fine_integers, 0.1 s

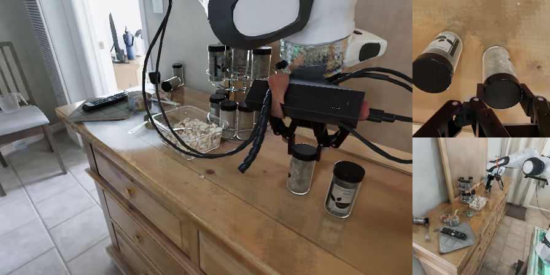R 678 -410 86, 24 3 -97, -26 97 -4, 45. Camera 283 -586 332, 58 66 -48, 75 -66 -2
67843,-41010,8559,-3804,28676,-93,4482

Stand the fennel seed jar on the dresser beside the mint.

67503,-40840,8661,-3825,28719,-56,438
